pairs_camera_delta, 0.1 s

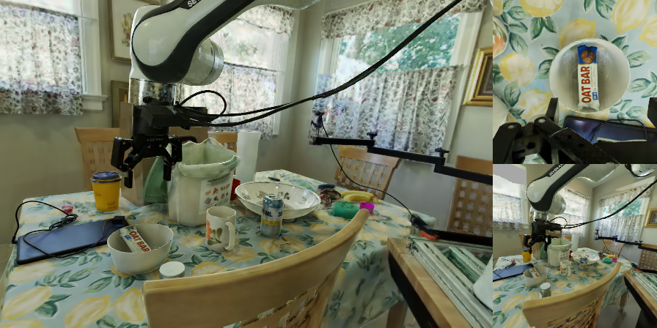R -215 44 573, -13 96 26, -63 12 -76, 87. Camera 384, 7 -98 -21

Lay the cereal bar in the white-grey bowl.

done
